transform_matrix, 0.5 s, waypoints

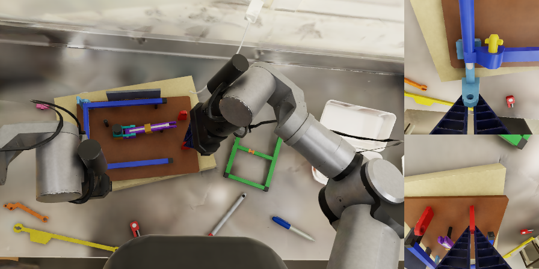R 391 -60 90, -4 26 -96, -99 -16 0, 8. L 254 167 63, -1 0 -100, 13 -99 0, 10. Camera 142 10 878, 32 -13 -94, 1 -99 14
right matrix: 0.149 -0.988 -0.044 0.391 -0.953 -0.155 0.259 -0.060 -0.263 0.003 -0.965 0.090; gripper: 0.008
left matrix: 0.991 0.132 -0.015 0.254 0.132 -0.991 0.001 0.167 -0.014 -0.003 -1.000 0.063; gripper: 0.010

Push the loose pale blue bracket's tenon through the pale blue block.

right matrix: 0.148 -0.988 -0.043 0.391 -0.953 -0.155 0.261 -0.060 -0.264 0.002 -0.964 0.090; gripper: 0.000
left matrix: 0.991 0.133 -0.013 0.263 0.133 -0.991 0.001 0.168 -0.013 -0.003 -1.000 0.064; gripper: 0.000
